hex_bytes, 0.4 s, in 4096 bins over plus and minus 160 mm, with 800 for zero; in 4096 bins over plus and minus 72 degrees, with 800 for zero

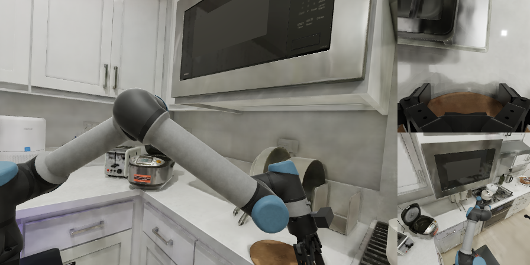R 342 373 495, 30 92 -27, -67 -1 -74, 85. Camera 386, 0 4 100, 100 -7 0

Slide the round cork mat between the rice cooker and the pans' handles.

5448396C18177FC7CA002
